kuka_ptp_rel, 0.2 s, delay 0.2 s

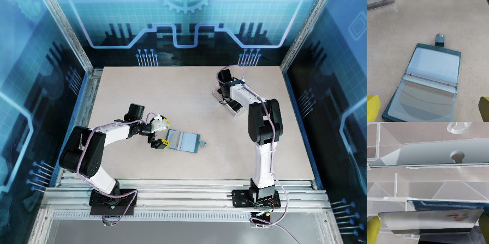R joints 15 123 93 -38 24 63, 492 -243 62, 43 -30 -85, -76 -62 -16, 93. L joints -18 93 42 -5 54 50, 273 78 87, 6 -86 -51, -100 -8 1, 93. Camera -159 -6 953, 50 1 -87, 1 -100 -1

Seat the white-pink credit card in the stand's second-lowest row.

R: PTP_REL {A1 0.00, A2 0.02, A3 -0.17, A4 0.16, A5 0.01, A6 0.00}
R: GRIP(93.6)
L: GRIP(93.3)
